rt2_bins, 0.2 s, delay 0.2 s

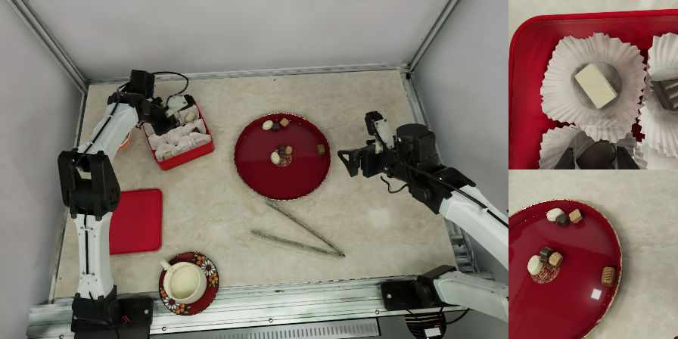R 351 -248 183, 66 40 -63, 36 -91 -20, 90. L 560 262 35, 32 -32 -89, -89 -43 -17, 29. Camera -10 37 927, 40 -2 -92, -6 -100 0

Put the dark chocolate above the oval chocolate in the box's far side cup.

0 128 128 128 128 128 128 0 128 128 128 128 128 127 131
